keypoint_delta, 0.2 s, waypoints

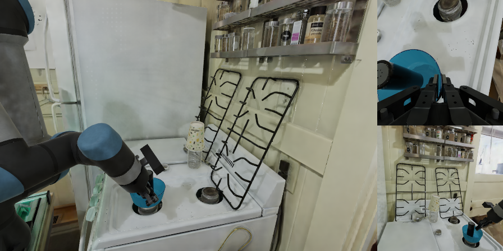R -91 402 509, 31 84 45, 54 23 -81, 5. Camera 478, 1 31 95, 100 -5 0

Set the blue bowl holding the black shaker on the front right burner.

R500509500502501496497499504
